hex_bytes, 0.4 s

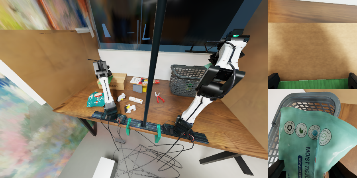R 603 212 540, 59 64 48, 19 47 -86, 52. L -348 493 910, 3 75 66, 100 4 -8, 89. Camera 621, 0 63 78, 100 0 0

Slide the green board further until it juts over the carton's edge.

74A6368709017805E3E017C68187CB7BD80784D2EB
